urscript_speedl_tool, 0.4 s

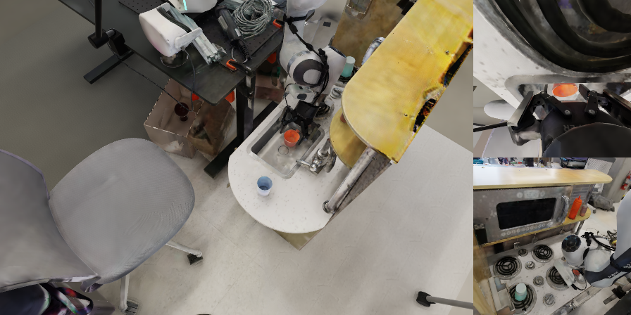R 205 971 578, -30 87 -38, 78 0 -62, 77. Camera 934, 0 89 45, 100 0 0

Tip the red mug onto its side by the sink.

speedl(in_tool([0.000, 0.000, -0.002, 0.00, 0.00, 0.00]), a=5)
rq_move(158)
